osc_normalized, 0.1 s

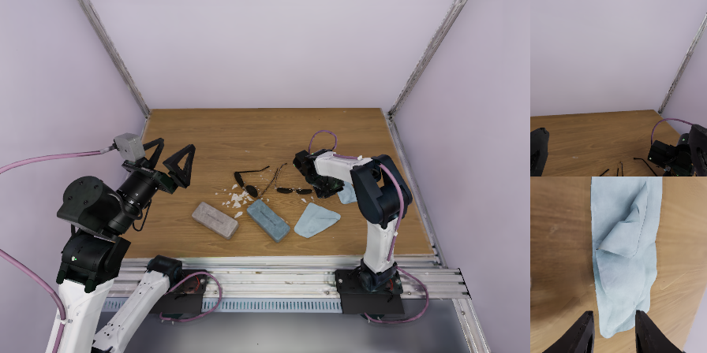R 320 -251 36, 15 -62 -77, 17 -75 63, 26. L 209 213 438, 90 -44 3, -43 -85 30, 91. Camera -113 15 852, 51 1 -86, 0 -100 0

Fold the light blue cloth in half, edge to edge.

[-0.001, 0.003, 0.112, 0.142, 0.031, 0.010, 0.20, 0.000, 0.000, 0.000, 0.000, 0.000, 0.000, -1.00]
